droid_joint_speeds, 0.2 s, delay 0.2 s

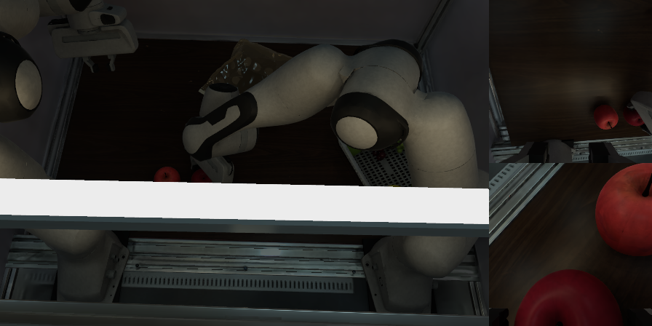R joints 50 33 14 -119 36 143 -49, 208 123 51, -44 19 -88, 77 59 -26, 78. L joints -28 -5 28 -130 -5 99 45, 401 376 273, -46 -12 -88, 4 -99 12, 27. Camera -298 19 1150, 45 -1 -89, 3 -100 2

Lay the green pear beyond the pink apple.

[-0.05, -0.34, -0.05, -0.08, -0.08, -0.27, 0.11, 0.00, 0.00, 0.00, 0.00, 0.00, 0.00, 0.00, 0.00, 0.65]
